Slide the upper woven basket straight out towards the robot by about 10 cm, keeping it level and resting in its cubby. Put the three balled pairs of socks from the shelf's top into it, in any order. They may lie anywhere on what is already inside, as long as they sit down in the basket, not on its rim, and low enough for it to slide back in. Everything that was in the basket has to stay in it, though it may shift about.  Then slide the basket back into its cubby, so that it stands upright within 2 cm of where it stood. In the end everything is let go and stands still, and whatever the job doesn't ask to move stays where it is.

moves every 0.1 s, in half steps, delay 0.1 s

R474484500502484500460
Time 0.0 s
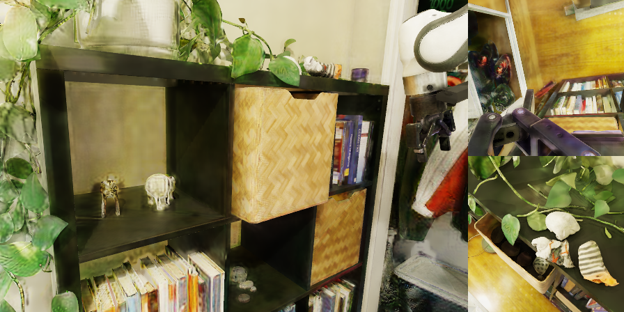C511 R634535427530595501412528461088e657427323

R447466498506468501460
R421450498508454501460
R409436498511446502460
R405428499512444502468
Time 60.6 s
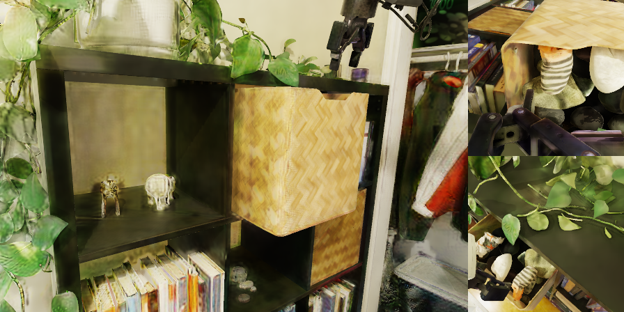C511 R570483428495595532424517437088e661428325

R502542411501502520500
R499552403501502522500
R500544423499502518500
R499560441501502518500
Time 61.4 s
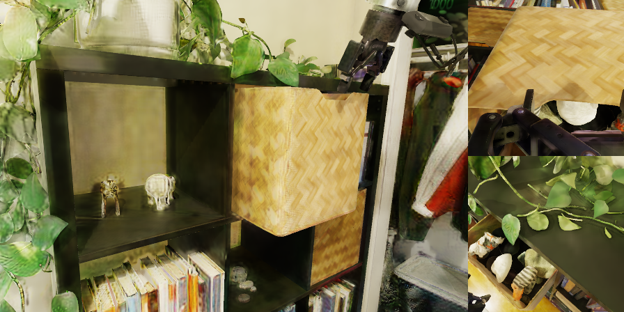C511 R569499413483591536420508441088e673433313

R484580486499502518500
R478586491501504520500
R469560511498502514500
R460534531498502511500
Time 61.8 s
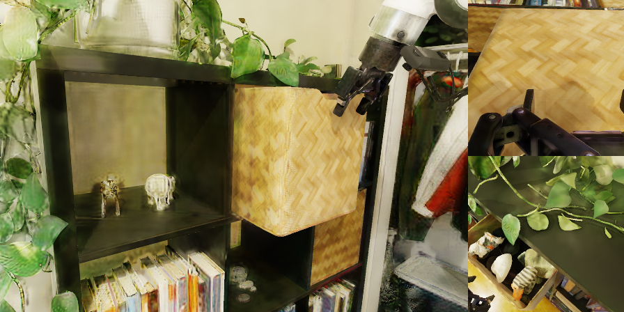C511 R567511412476589538419503442088e672433313

R458510543497502505500
R459500549
R461500549
R461502549
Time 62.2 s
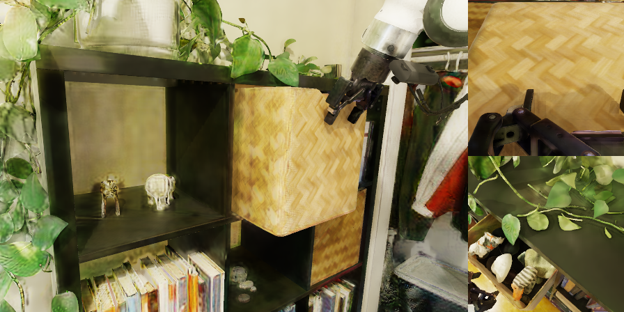C511 R563515415474589538418501442088e668431316

R456500556
R448492567
R436488583
R424486597
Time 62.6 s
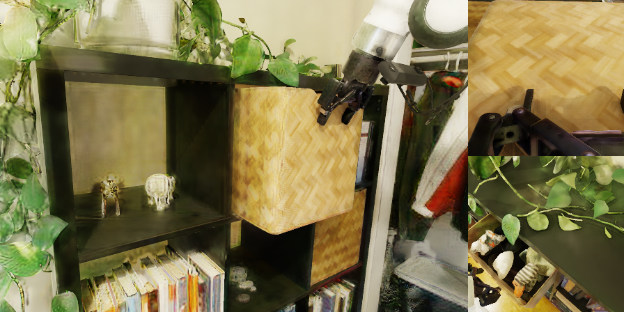C511 R560516418474589537418501442088e664429321

R421484600
R419484602
R428488594
R437490587502498500500
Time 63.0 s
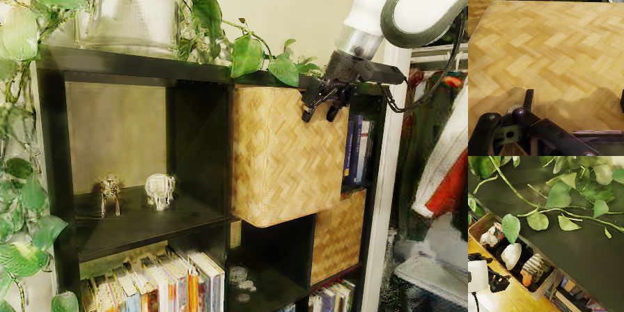C511 R553515427474589537418500443088e656427328

R452488566
R466486552
R492484515
R516480483
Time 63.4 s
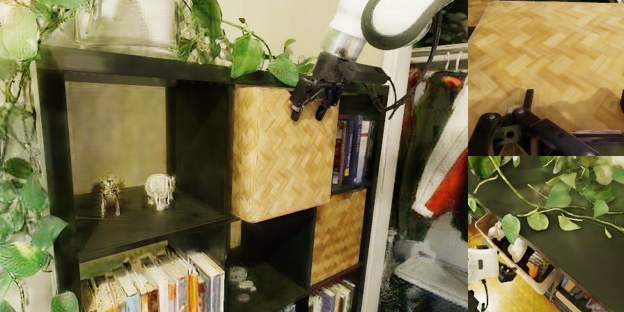C511 R548515432475590537418500443088e651426334

R522480474
R537476454
R551476437
R551480437
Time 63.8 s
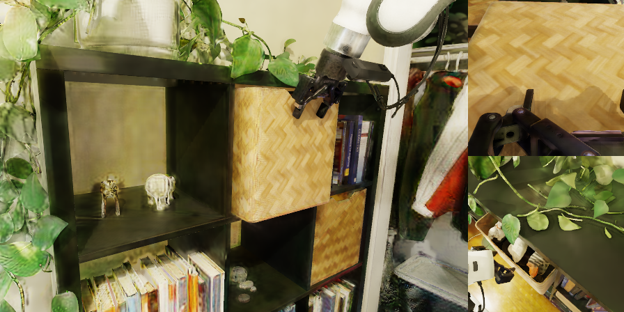C511 R550513429474589538418501442088e654426331

R556448428
R557416422
R545424436
R529448455
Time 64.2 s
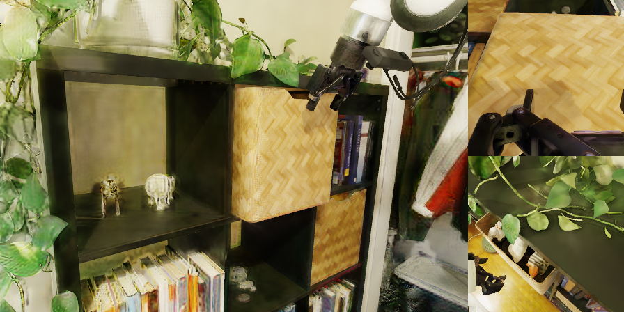C511 R556506422475588539418502443088e661428322

R518482471
R508508485494498501500
R500500500500500500500
R500500500
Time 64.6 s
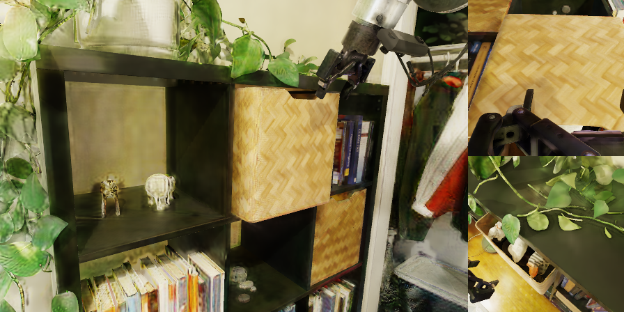C511 R559501419475588540418502443088e667430317

R498496500
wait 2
R500496502
R502498502
R502498502
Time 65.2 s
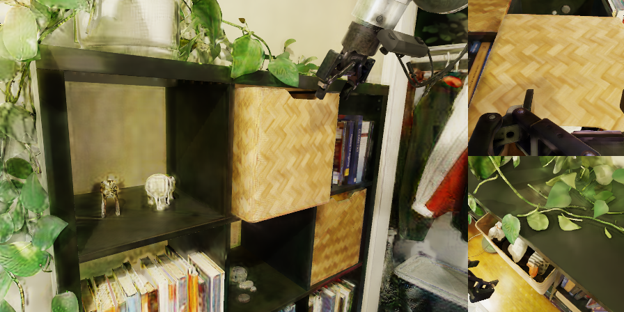C511 R559501419474588541418502443088e666430317

hold
hold
hold
hold
